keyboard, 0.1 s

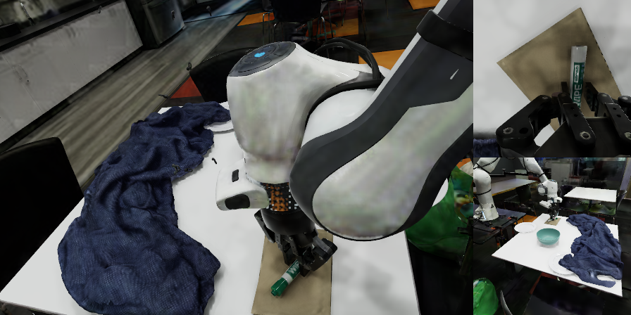R 1 442 291, 0 100 0, 68 0 -73, 28. Camera 465, -13 59 80, 98 22 0

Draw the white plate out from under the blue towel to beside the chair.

> r1
